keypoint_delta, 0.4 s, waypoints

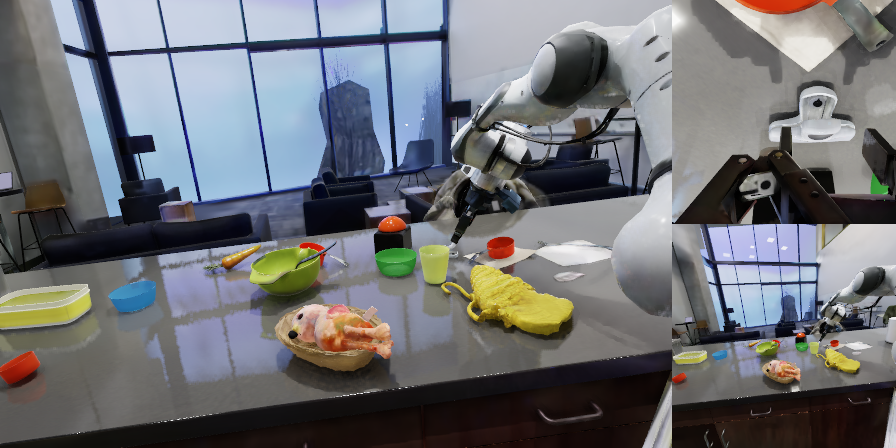R 321 359 1075, -40 89 21, -47 -1 -88, 52. Camera 425, -3 25 97, 99 11 0

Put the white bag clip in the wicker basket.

R484538511505501508496501491
